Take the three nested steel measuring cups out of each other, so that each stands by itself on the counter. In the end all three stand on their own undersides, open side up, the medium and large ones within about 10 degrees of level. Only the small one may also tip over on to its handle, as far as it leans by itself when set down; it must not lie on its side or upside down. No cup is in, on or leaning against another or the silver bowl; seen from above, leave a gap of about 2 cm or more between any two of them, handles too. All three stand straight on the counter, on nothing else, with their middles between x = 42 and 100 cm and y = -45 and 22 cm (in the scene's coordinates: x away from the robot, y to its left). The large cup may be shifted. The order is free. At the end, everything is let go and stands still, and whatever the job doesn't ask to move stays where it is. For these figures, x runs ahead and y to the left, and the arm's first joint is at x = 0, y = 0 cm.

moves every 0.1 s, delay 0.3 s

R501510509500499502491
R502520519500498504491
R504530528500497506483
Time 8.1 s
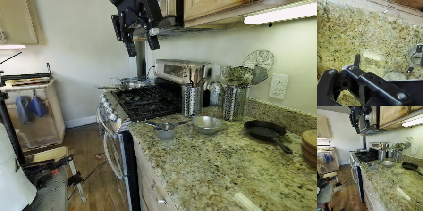C519 R492505347523597499437516576088e361439312

R506535535501497507490
R508537538501498508492
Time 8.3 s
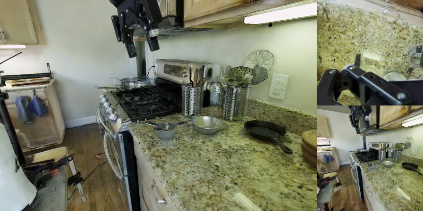C519 R491506348523597499437516576083e362439312

R507527528501499506500
R508526528501499506491
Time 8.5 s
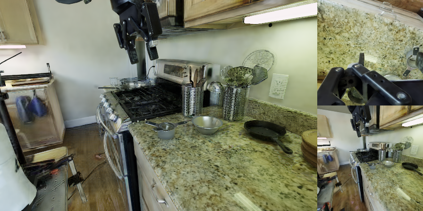C519 R491510351520598499435514575073e364437313

R508526530501499506491
R509528535501498507492
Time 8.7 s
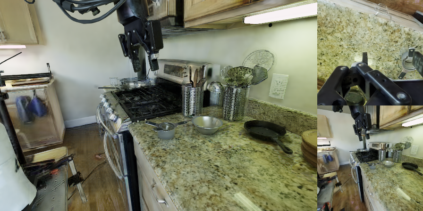C519 R491516356516599500433511574069e369436314

R509523530500498506500
R511525531500498506490
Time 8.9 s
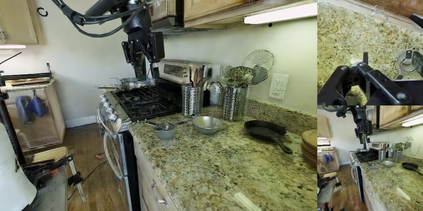C519 R492520360513599500432509573064e373434316

R511527533500499506490
R511531536501498507490
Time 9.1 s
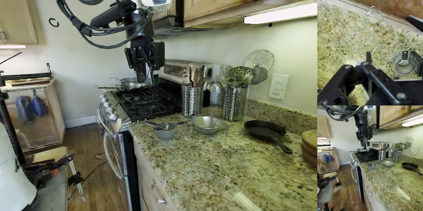C519 R492525364509600500431506572060e377433318

R510525531500499506500
R511527532500498506500
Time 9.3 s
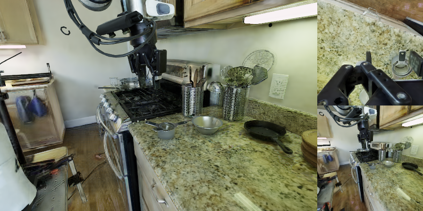C519 R492529368506600500430504571056e382432320

R512528533500498507500
R511531537501498507500
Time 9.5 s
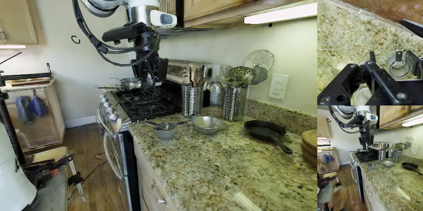C519 R492533372503600500429502570050e387431323

R511526531500498506500
R511528531500497506500
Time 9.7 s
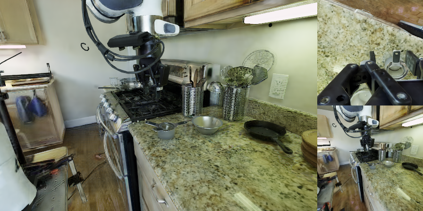C519 R493538376500600500428500570050e392430326

R512530532500496507500
R512534535501496507500
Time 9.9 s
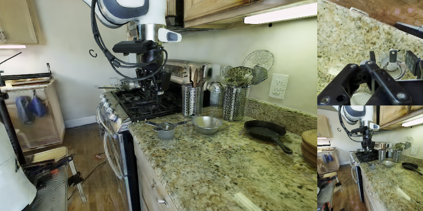C519 R493542380496600500428497569050e397430329

R511528530501496506500
R511531528501496506500
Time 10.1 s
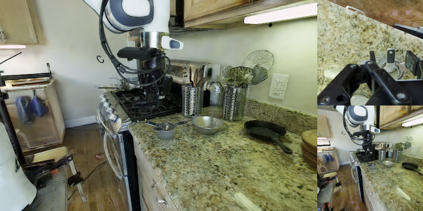C519 R494546384493600499427496569050e402431333

R511530526501496506500
R510529525501496506500
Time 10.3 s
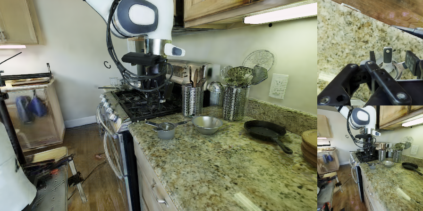C519 R494551388490599499427493568050e407432337

R510527524501497505500
R509520520501497504500
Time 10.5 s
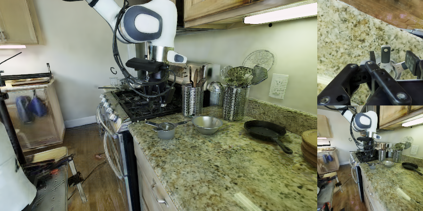C519 R495556391487599499426491567050e411433340

R509517516501497503500
R508514513501497503500
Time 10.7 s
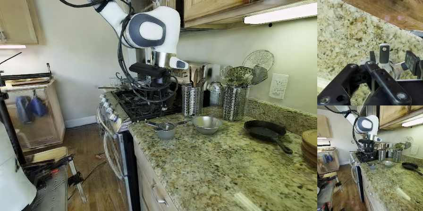C519 R495560394484599498426489566050e415435344

R506512511501498502500
R505511510502498502500
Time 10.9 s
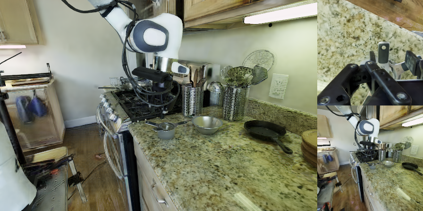C519 R495564396482598498425488565050e419436346

R505509510502498502500
R505509509502498502500
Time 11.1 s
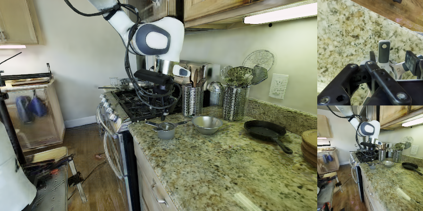C519 R496566397481598497425487565050e421437348

R505509509502498502500
R505508509
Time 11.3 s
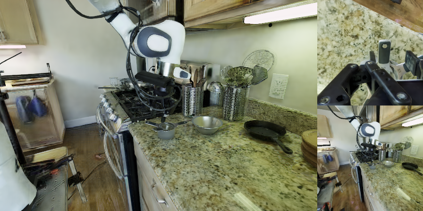C519 R496568397480598497425486565050e422438349

R505506508
R505503507
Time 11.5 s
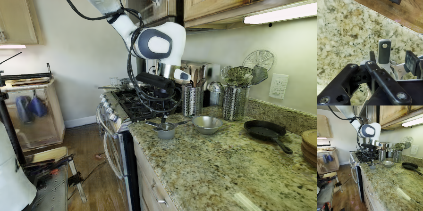C519 R496569398479598497425486564050e423439350

R505501507
R505500506
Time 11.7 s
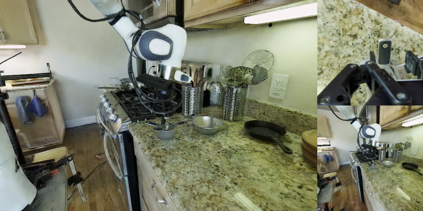C519 R496570398478597497425485564050e424439351

R504499506
R504500505
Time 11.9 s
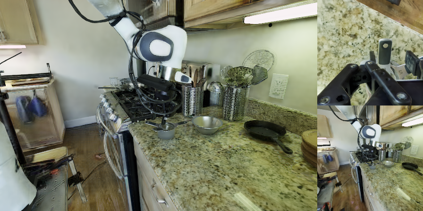C519 R496571398478597497425485564050e424440351

R502501503
R501501501
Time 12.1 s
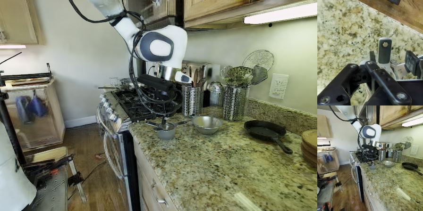C519 R497571399478597497425485564050e425440351

hold
hold
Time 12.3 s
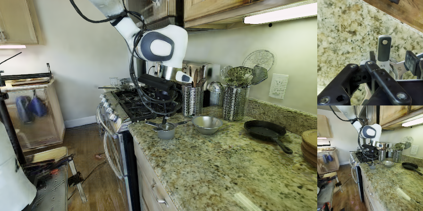C519 R497570400478597498424484563050e425440351

hold
hold
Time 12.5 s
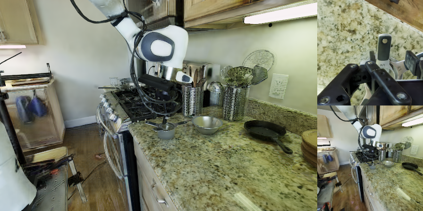C519 R497571400478597498424484563050e425440352

R499508498
R497516496
R495523495
R493526495499500501500
R492524495
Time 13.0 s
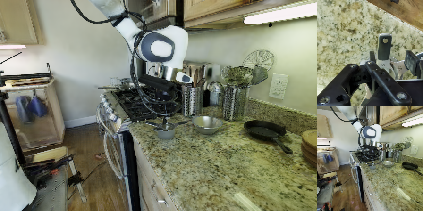C519 R497571400478597498424484563050e426440352

R492521497
R493516497
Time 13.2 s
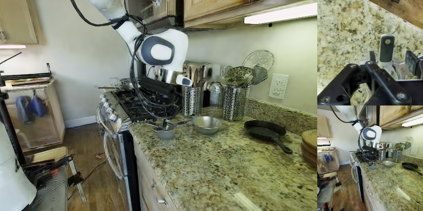C519 R497575400478597498424484563050e427441353

R494512497
R495506497
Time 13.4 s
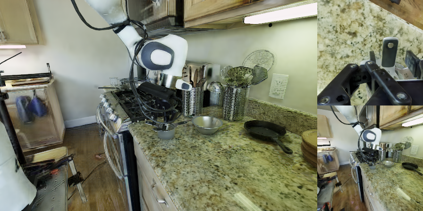C519 R496578399477597497424484563050e428442354

R496503497
R496501498500500500460
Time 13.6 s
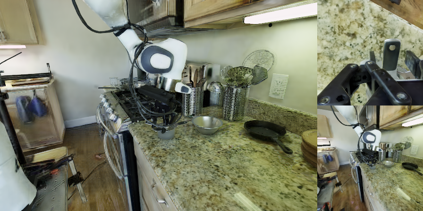C519 R496581399477597497424484563050e429443355

R496500498500500500460
R496500498500500500460
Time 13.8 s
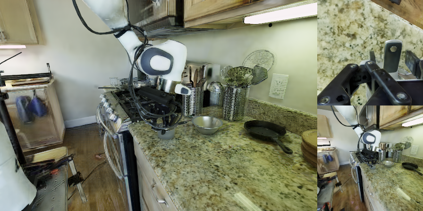C519 R496582399477597497424484563050e430443355

R496500497500500500463
R495493496500500500473
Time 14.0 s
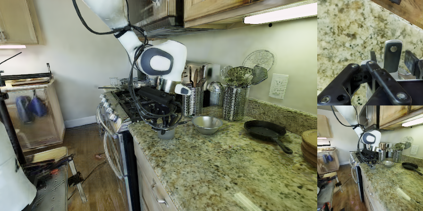C519 R496582399477597497424484563043e430443355

R493485495500500500475
R492471494500500500476
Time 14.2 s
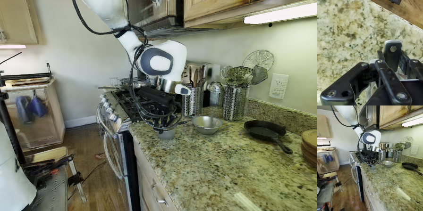C519 R496582399477597497424484563026e430443355

R492457494500500500476
R493447489
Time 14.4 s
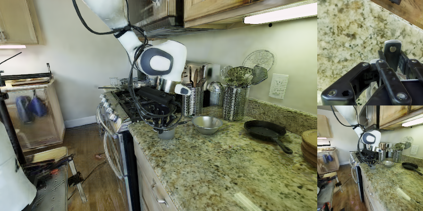C519 R496582399477597497424484563025e429443355

R494442484
R495457483
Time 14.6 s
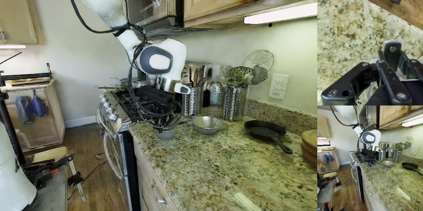C519 R495580399477597498424484563025e428442354

R495473485
R494487488
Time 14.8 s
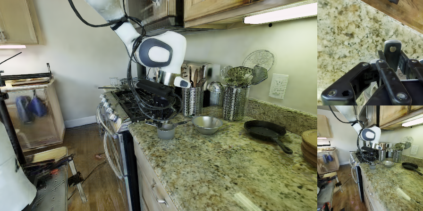C519 R495573399477597499424483563025e425440351

R495495490497500501490
R496496491497499501490
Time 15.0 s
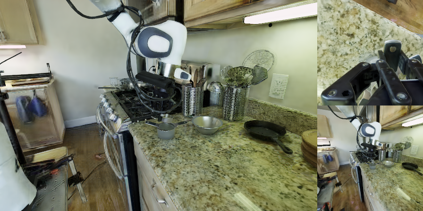C519 R495566398477597500424482563025e422438349

R497495493
R499495495
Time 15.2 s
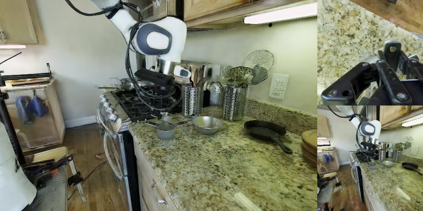C519 R495565397477597500424482563025e421437348

R499495498
R499497500
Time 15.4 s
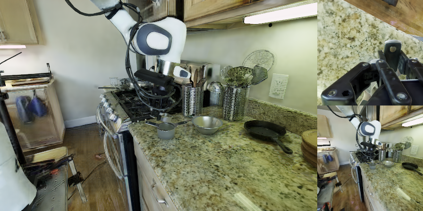C519 R494565396477597498424483562025e421437348

hold
hold
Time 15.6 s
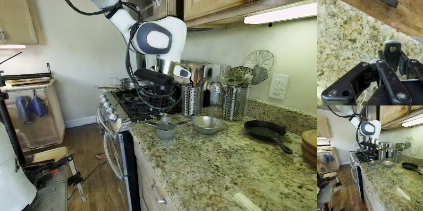C519 R494565395476597498424483562025e420437347

hold
hold
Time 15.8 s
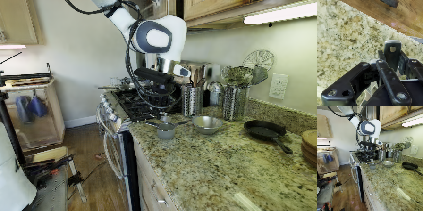C519 R494564395477597498424483562025e420437347

hold
hold
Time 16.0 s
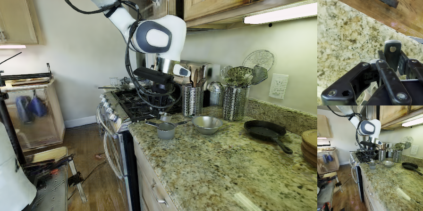C519 R494564395477597498424483563025e420437347

hold
hold
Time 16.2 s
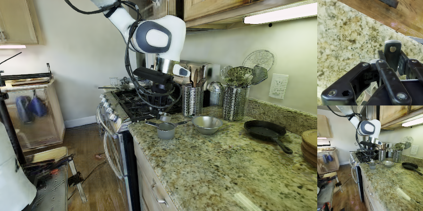C519 R494564395477597497424483563025e420437347

hold
R505498491501507496490
R509495481502513493490
R512496471503518490490
R512497464504521489490
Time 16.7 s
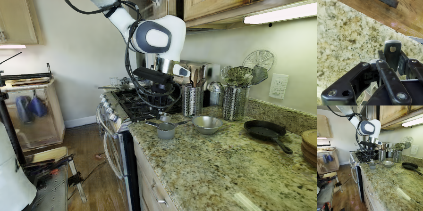C519 R494564395477597498424483563025e420437347

R510506465504522488490
R508515467504523487490
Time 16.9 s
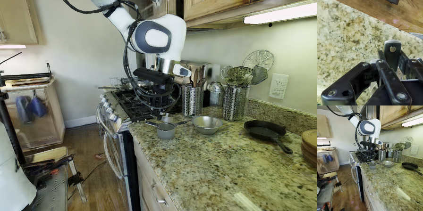C519 R496564393480598499428486568025e419436346

R505525476503523487490
R503532483502523487490
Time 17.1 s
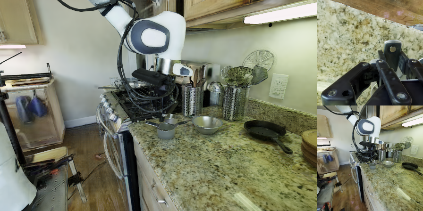C519 R498564388485599502435488575025e416435343

R501536489501523487490
R502538493500523488490
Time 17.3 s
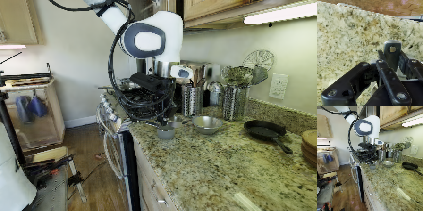C519 R500566383492600505444491582025e415434341

R502540496499522488490
R502541500499521489490
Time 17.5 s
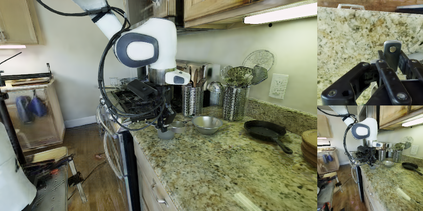C519 R500571380499600507454494589025e414434340

R502538502499515492490
R503535502500509496490
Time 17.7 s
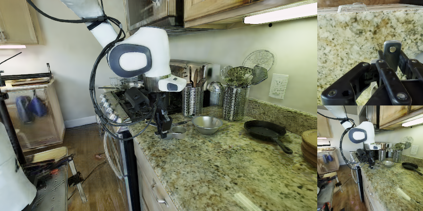C519 R500576379506600506465497593025e416434341

R506528501500504498490
R507522500
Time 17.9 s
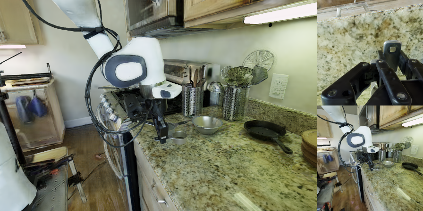C519 R500581379512599504474499597025e418435343

R507515501
R508509502
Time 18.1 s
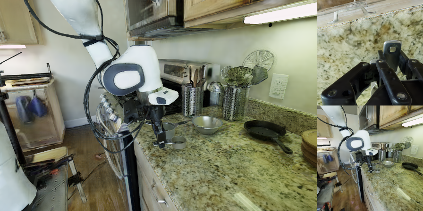C519 R499586379514599503478500598025e421437346

R508505502501501499526
R508504503501501499526
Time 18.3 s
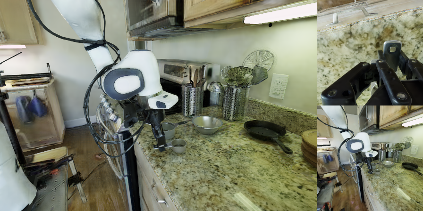C519 R499589378514599503478500598025e423438347

R507504502501501499526
R507504502501501499518
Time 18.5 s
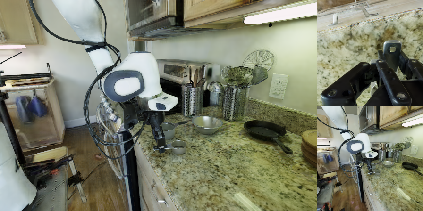C519 R499590378514599503478500598025e424438348

R505493502501501500508
R504481501
